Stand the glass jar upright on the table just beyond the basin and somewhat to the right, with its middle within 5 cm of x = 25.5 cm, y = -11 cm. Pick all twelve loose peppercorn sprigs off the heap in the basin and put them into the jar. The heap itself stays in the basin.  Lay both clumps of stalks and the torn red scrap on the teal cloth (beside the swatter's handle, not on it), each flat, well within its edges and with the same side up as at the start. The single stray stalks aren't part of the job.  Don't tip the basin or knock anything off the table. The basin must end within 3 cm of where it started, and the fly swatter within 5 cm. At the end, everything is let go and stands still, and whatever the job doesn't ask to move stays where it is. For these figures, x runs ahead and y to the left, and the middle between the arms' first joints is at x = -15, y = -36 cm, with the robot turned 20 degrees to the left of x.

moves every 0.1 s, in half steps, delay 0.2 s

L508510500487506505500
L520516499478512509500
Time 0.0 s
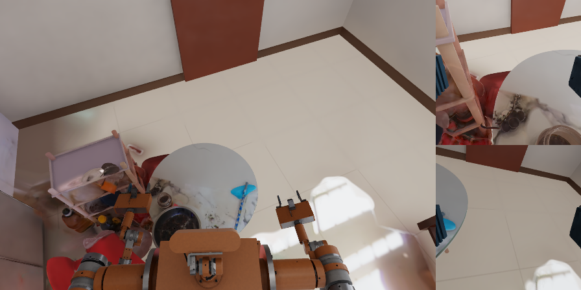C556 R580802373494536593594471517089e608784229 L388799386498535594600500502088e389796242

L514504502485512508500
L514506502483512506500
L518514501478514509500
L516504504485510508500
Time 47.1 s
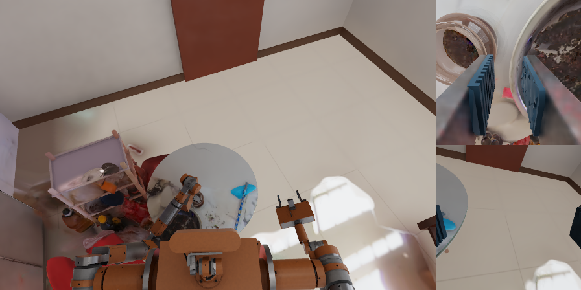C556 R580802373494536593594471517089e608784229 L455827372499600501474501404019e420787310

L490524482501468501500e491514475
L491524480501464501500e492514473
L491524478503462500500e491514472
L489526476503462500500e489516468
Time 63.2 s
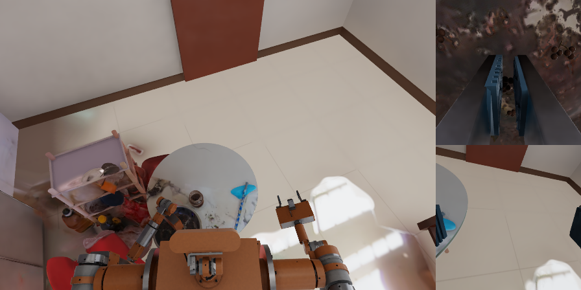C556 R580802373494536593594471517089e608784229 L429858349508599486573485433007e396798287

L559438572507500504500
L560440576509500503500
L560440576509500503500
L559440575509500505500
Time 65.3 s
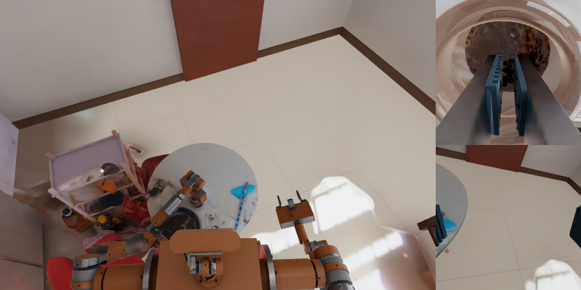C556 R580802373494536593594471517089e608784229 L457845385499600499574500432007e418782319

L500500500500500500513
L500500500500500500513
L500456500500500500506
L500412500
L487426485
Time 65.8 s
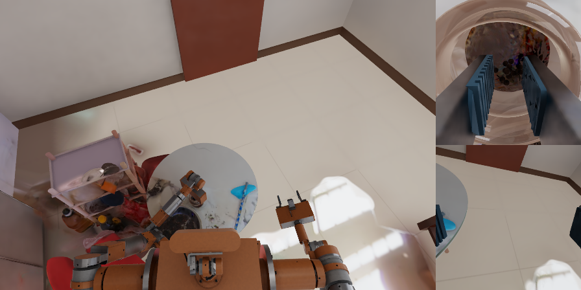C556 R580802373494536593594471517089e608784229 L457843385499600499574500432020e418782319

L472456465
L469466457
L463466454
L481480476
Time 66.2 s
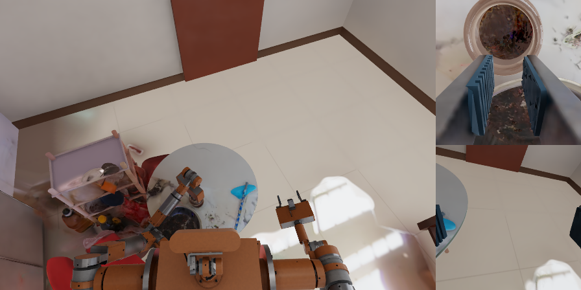C556 R580802373494536593594471517089e608784229 L454828381500600500573500432020e417783319

L497498494
hold
hold
hold
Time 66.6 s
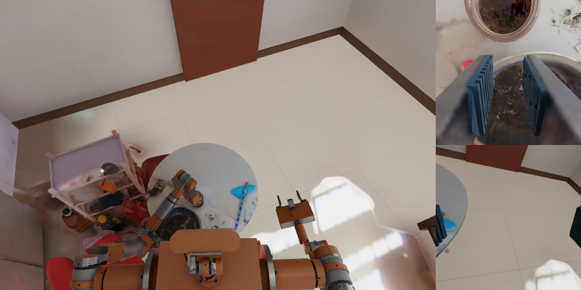C556 R580802373494536593594471517089e608784229 L450825376500600500573500432020e415785316

hold
L499504499500502500500e497502497
L494510495499508499500e493506493
L488520486496516496500e487510485
L484530479496522496500e482516478
L478538474496526496500e478520471
L475544468494532492500e474522464
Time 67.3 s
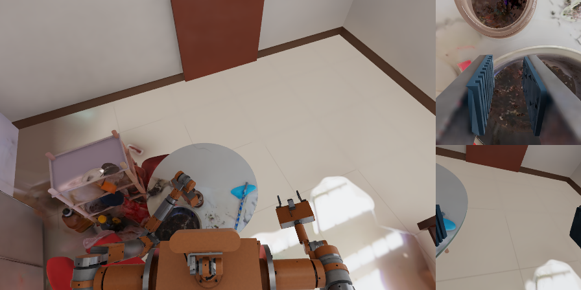C556 R580802373494536593594471517089e608784229 L449828374501600498567498426020e413787314

L471548461494536492500e469524460
L468550458496536493500e468524456
L465550456495538490500e466522454
L462550453497540489500e465522450
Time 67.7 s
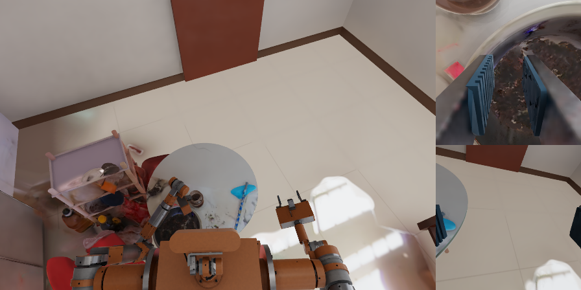C556 R580802373494536593594471517089e608784229 L444837367506600494545492411020e407791306

L462548453498540490500e465520450
L463544452498540490500e466516451
L465540453498538490500e468514453
L466536457500534492500e470512456
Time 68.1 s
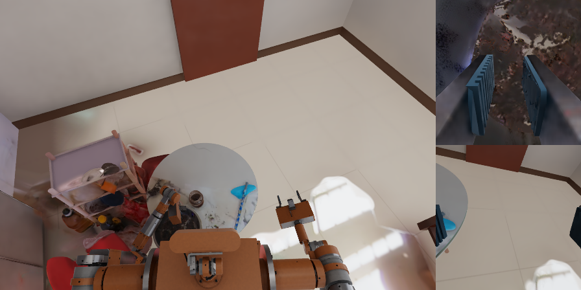C556 R580802373494536593594471517089e608784229 L436847358512599489514488402020e400795296

L469532460501532493500e473508458
L472526465501528493500e475506463
L478520471501522493500e481504471
L482514478501514496500e485504478
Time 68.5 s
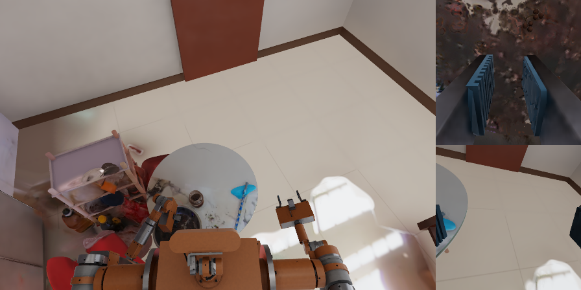C556 R580802373494536593594471517089e608784229 L430855349515598486487488402020e394798287

L490508488500508497500e491502489
L496504496e497500497
hold
hold
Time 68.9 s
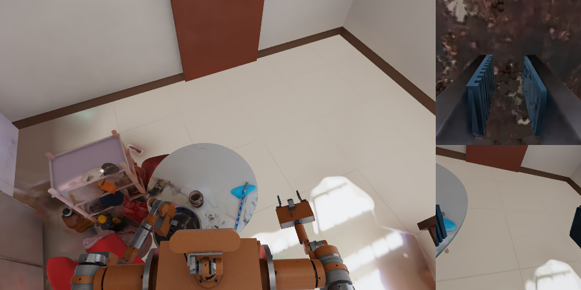C556 R580802373494536593594471517089e608784229 L427857345517597485477489403020e391798283

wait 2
L500504500500504500500
L499508499501510499500
L496508499503512500500
L496506499503508500500
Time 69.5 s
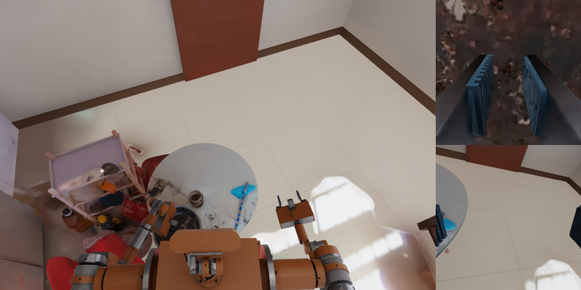C556 R580802373494536593594471517089e608784229 L426858345517597485475490404020e390798283

L497506500
L499508499500504500500
L501508499
L500508500
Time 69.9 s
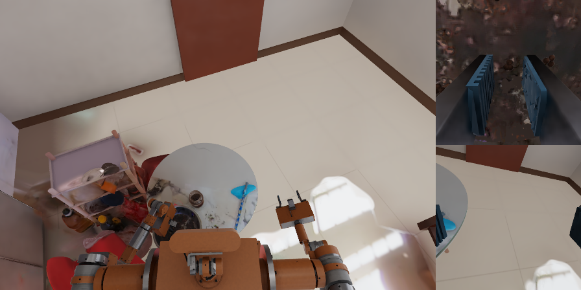C556 R580802373494536593594471517089e608784229 L426859346517598486470492405020e389798282

L501508499
L501506499
L500500500
L500500500
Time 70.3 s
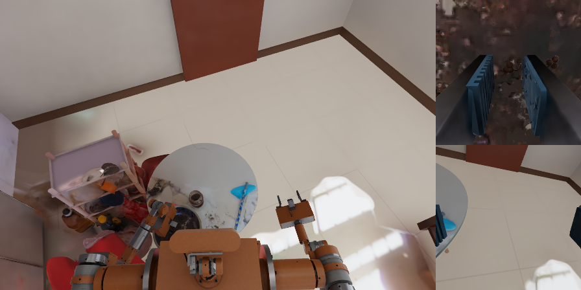C556 R580802373494536593594471517089e608784229 L426861345517598486469492405020e388798282

L500500500
L499498499
L499496499
hold
L500500500500500500487
L500500500500500500487
L500500500500500500495
hold
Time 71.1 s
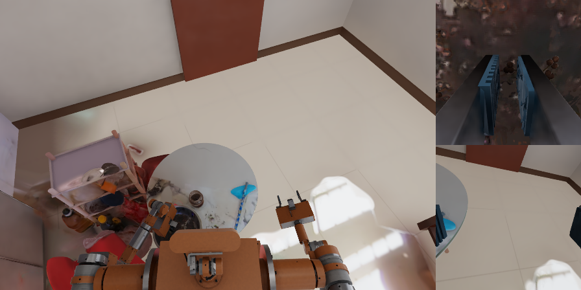C556 R580802373494536593594471517089e608784229 L426860346517598486469492405009e388798282

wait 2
L500500500500500500507
hold
L499488501
L497478503
L524462536504500504500
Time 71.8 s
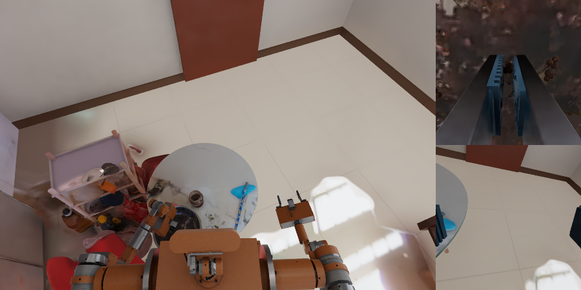C556 R580802373494536593594471517089e608784229 L426860345517598486469492405006e389798283

L551446565507500507500
L564438577510500507500
L564440577509500508500
L566440576507500507500
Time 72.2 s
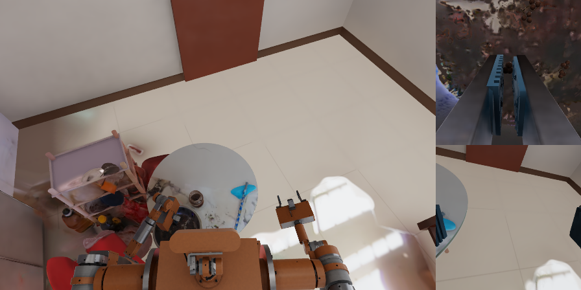C556 R580802373494536593594471517089e608784229 L431851354513599489469493405006e394796291

L564438577509500508500
L563438579509500508500
L564438577509500508500
L563438576509500508500
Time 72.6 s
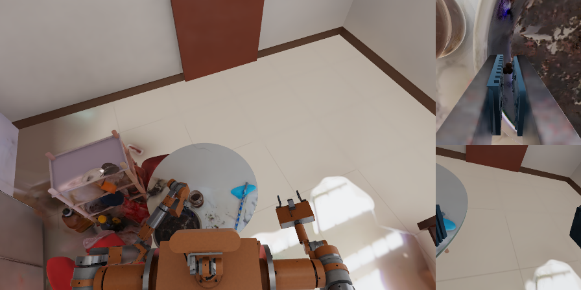C556 R580802373494536593594471517089e608784229 L445839370506600494470497405006e406790308

L563438576507500507500
L535462544504500504500
L509488511
L500500500
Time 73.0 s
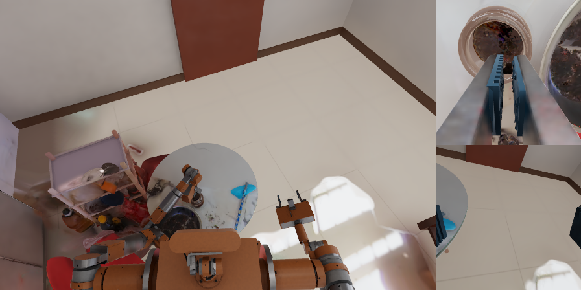C556 R580802373494536593594471517089e608784229 L458827385501600500470500405006e418780322

hold
hold
L501522501e497506494
L502572504e491514486
L499606499e487518479
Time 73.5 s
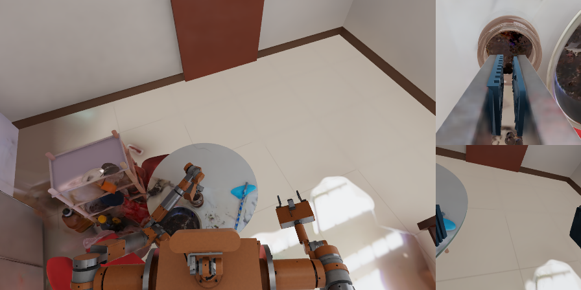C556 R580802373494536593594471517089e608784229 L459826386501600501469501405006e419779323

L493586493e487516482
L494538495e494508492
L499508499
hold
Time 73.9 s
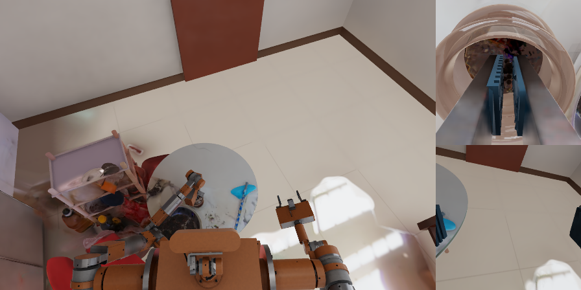C556 R580802373494536593594471517089e608784229 L458844385500600499470499404006e417782320

hold
hold
L500498500500502500514
L500498500500502500514
L500500500500500500507
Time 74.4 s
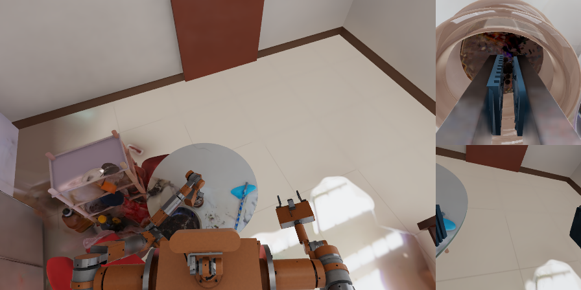C556 R580802373494536593594471517089e608784229 L458844385500600499470499405009e417782320

hold
hold
hold
L500456500
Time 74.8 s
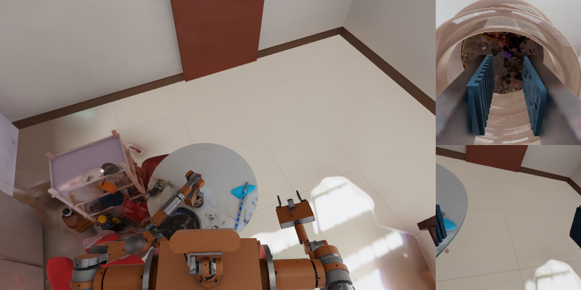C556 R580802373494536593594471517089e608784229 L458844385500600499470499405020e417782320

L500412500
L491428480
L479456458
L473466450
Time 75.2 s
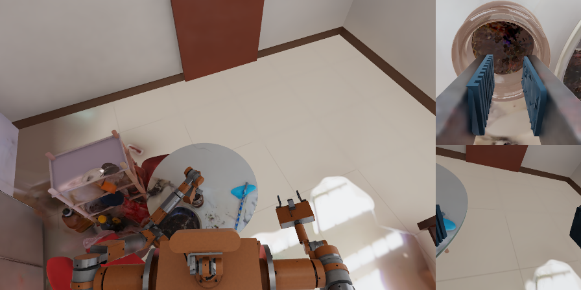C556 R580802373494536593594471517089e608784229 L457833385500600500469500405020e417781321

L473466450
L487480474
L498498496
hold
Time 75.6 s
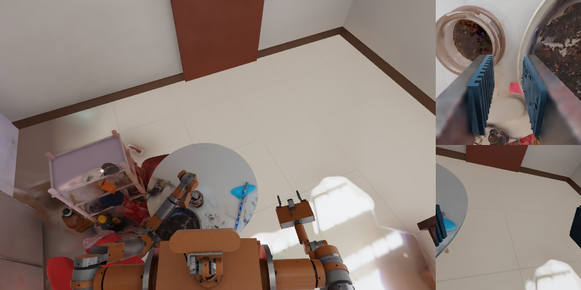C556 R580802373494536593594471517089e608784229 L453825375500600500469500405020e415785316

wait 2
L494516489497504500500e493508490
L475556460492518503500e476522467
L455598425485536505500e457538440
L443622394479544505500e445544421
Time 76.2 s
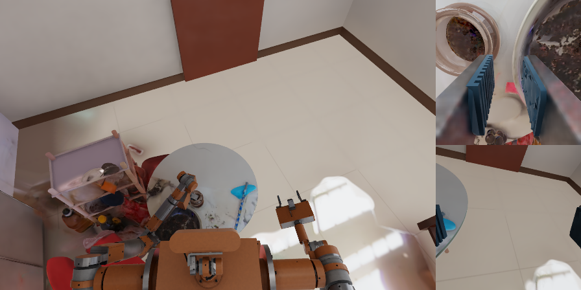C556 R580802373494536593594471517089e608784229 L451828373500600499466499406020e413787313

L439620384479544505500e444540417
L445600393480538503500e450530425
L465560429487524502500e468516453
L485524469494508500500e487506479
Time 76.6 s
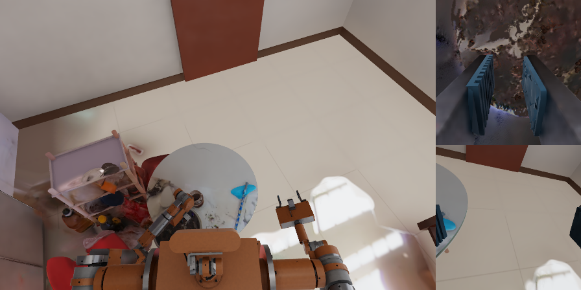C556 R580802373494536593594471517089e608784229 L440851352494599486438485423020e403794300

L497504494
hold
hold
hold
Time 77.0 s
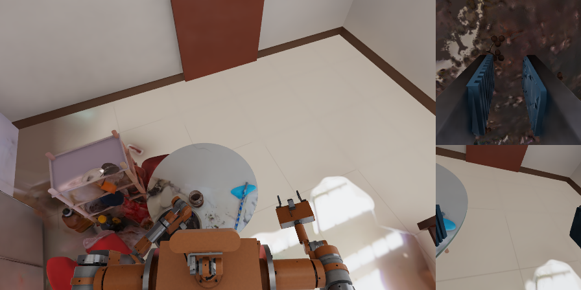C556 R580802373494536593594471517089e608784229 L436858344492598481433481428020e399796294

L501504501500496503500
L503506503500492503500
L506506503500492503500
L504506501502492504500
L504508501500494503500
L503510500499496501500
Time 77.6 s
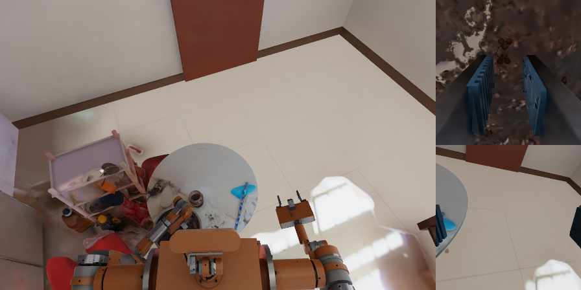C556 R580802373494536593594471517089e608784229 L436859345491598481437480425020e401796294

L501504501
L500504500
L500500500
L500500500
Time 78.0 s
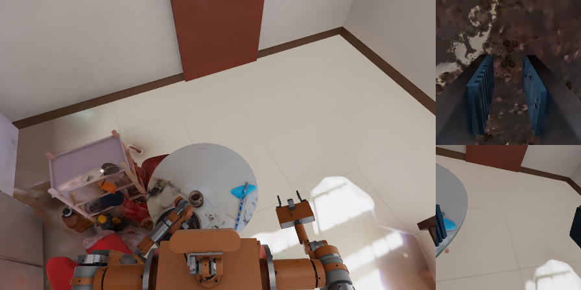C556 R580802373494536593594471517089e608784229 L437860345490598481439479424020e402796294

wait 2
L500504500
L499506499
L500500500
L500500500
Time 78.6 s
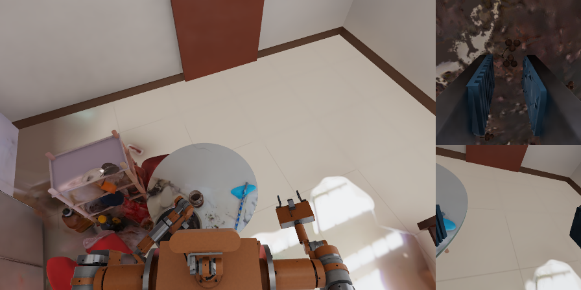C556 R580802373494536593594471517089e608784229 L437860346490598481439479424020e402796295

L499500499
L499498499
hold
L500500500500500500487
L500500500500500500487
L500500500500500500495
hold
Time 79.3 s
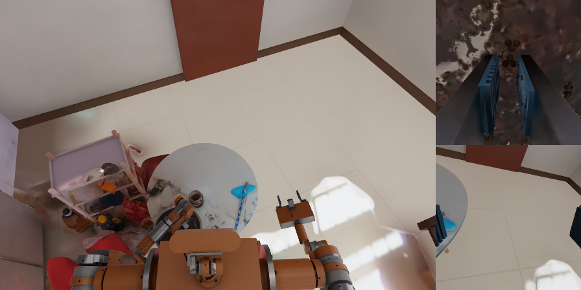C556 R580802373494536593594471517089e608784229 L437860346490598481439479424010e402796295

L501488501
L502478504
L513452524504500498500
L522428543506500497500
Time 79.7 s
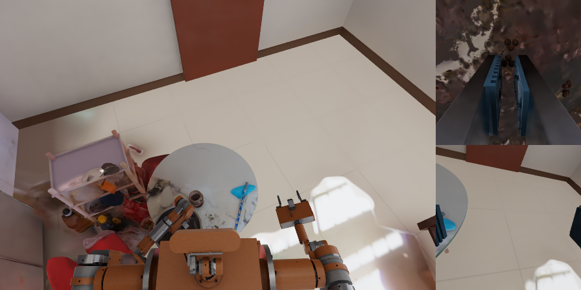C556 R580802373494536593594471517089e608784229 L437859346490598482439480423008e402796295

L533432564508500494500
L540444577511500494500
L540446579511500494500
L542446581511500494500
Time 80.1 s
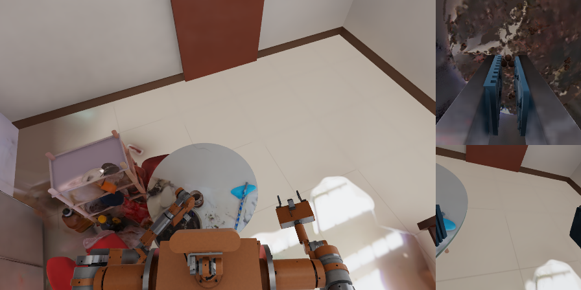C556 R580802373494536593594471517089e608784229 L442846356493599486439484423008e406793303

L540444579513500495500
L540444579513500495500
L540446579510500495500
L542444578510500495500
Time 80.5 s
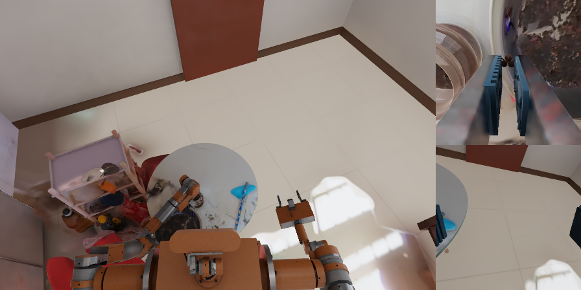C556 R580802373494536593594471517089e608784229 L451835373497600494438493422008e413786315

L524466545507500496500
L506490511
hold
hold
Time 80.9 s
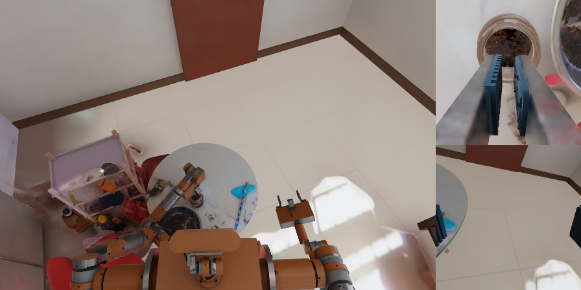C556 R580802373494536593594471517089e608784229 L459825386501600501438502421008e418779324

hold
L501522501e498504496
L500572503e493512487
L497608500e488518481
L494588495e491514483
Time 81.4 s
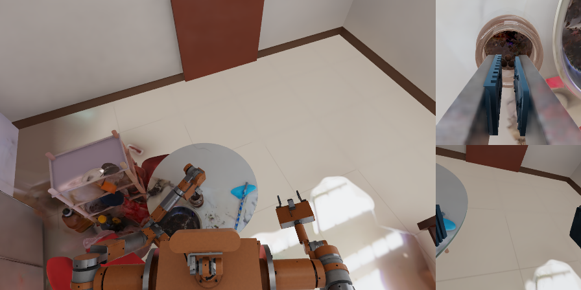C556 R580802373494536593594471517089e608784229 L459829386501600501439501421008e418779323

L494536495e496506493
L496508496
hold
hold
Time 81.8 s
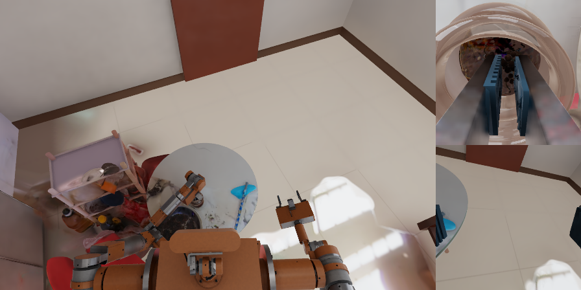C556 R580802373494536593594471517089e608784229 L458844385501600499439500421008e416782320

hold
L500498500500500500512
L500500500500500500512
L501456501500500500506
L501412499
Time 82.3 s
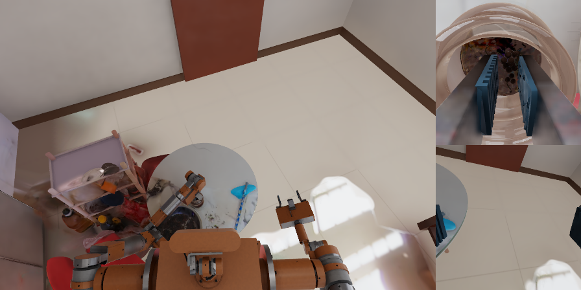C556 R580802373494536593594471517089e608784229 L458844385501600499439500421017e416782320

L492426479
L485454458
L482466447
L480468445
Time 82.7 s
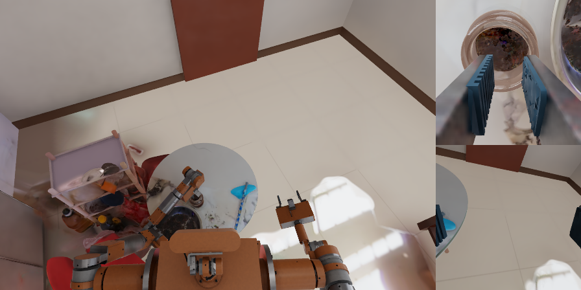C556 R580802373494536593594471517089e608784229 L457829383501600501438501421020e416782321

L489482471
L500498494
hold
hold
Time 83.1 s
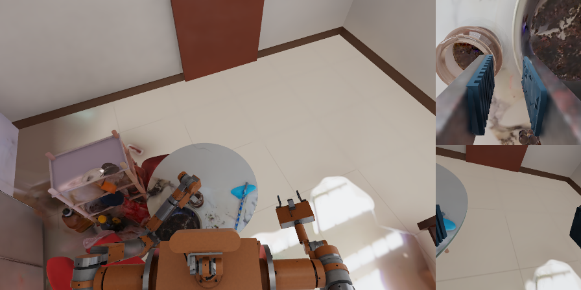C556 R580802373494536593594471517089e608784229 L454824374501600500438501421020e414786314

L484544468497496506500e482520472
L450636390492488514500e442556404
L427692315485486519500e415572351
L439650329485490516500e431550372
L472562419493496507500e472518443
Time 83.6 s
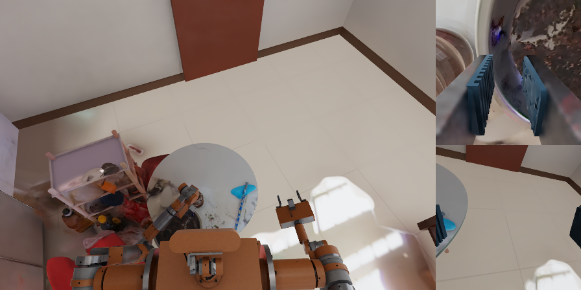C556 R580802373494536593594471517089e608784229 L447843359495600497444495418020e408792305

L497510483
hold
hold
hold
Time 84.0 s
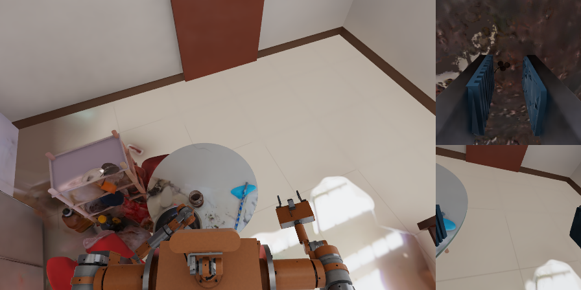C556 R580802373494536593594471517089e608784229 L440857342489599491447487416020e399798290

L500504503
L500508503
L501508501497500500500
L500506500
L500506500
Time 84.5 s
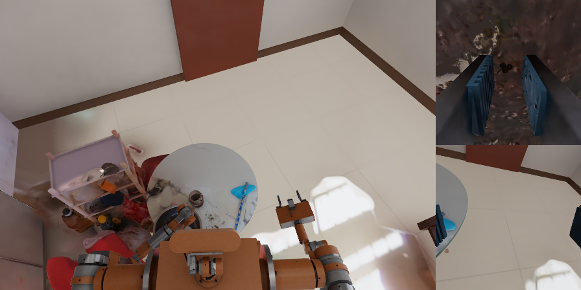C556 R580802373494536593594471517089e608784229 L440858342489599491447486416020e399798290

L500508500
L500508500
L499506499
L499506499
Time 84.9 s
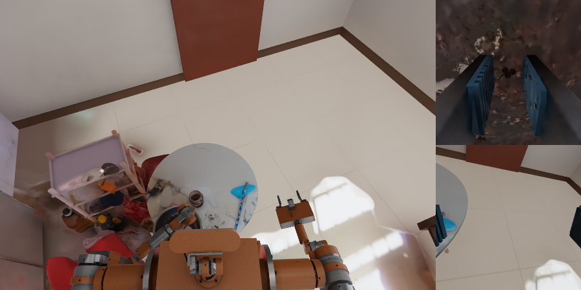C556 R580802373494536593594471517089e608784229 L441860343489599491447486416020e399797290

L499508499
L499508499
L500500500
L500500500
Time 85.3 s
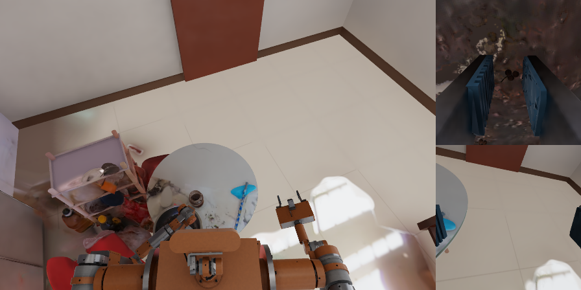C556 R580802373494536593594471517089e608784229 L441860343489599491447487416020e400797290

hold
L500498500
L500496500
hold
L500500500500500500487
L500500500500500500487
L500500500500500500495
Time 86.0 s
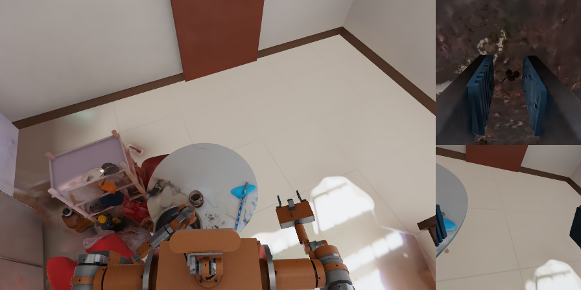C556 R580802373494536593594471517089e608784229 L442860343489599491447487416016e400797290

hold
L500488500
L501478501
L512452525501500499500
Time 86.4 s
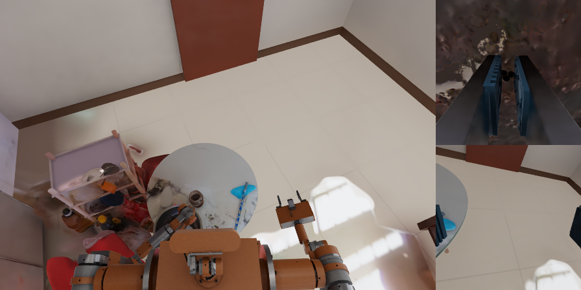C556 R580802373494536593594471517089e608784229 L442860343489599491447487416009e400797291

L520428546503500497500
L527430570505500494500
L532442583507500493500
L534444587507500493500
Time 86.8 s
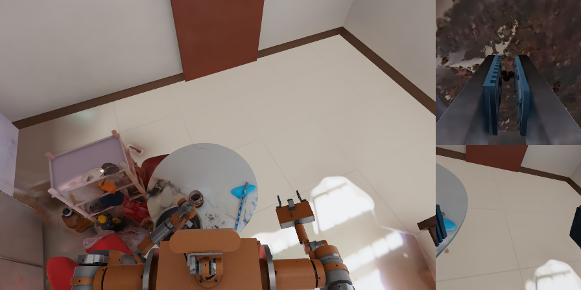C556 R580802373494536593594471517089e608784229 L443849349490599492447488416009e403795297

L532444585505500494500
L532442585505500494500
L534442587507500493500
L534444587507500493500
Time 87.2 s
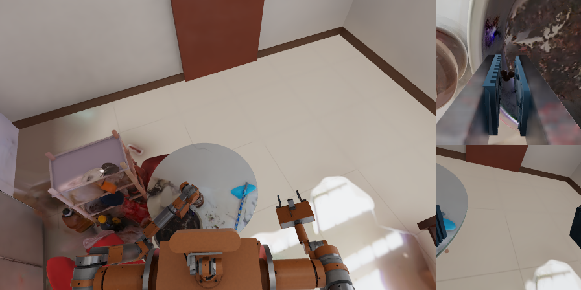C556 R580802373494536593594471517089e608784229 L450837367495600496446494416009e409788311

L532444585505500494500
L518466548
L505490513
hold
